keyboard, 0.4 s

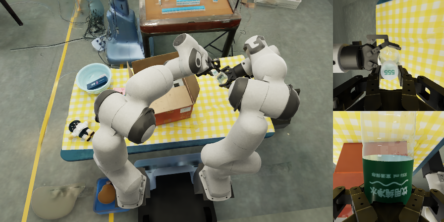R 308 929 699, -76 64 -11, 15 0 -99, 45. L 256 826 692, 63 77 10, -77 64 -7, 30. Camera 1192, -1 88 48, 100 1 0

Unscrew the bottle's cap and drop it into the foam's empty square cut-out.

R> x40 L> r1 k22 q27 l4 x30
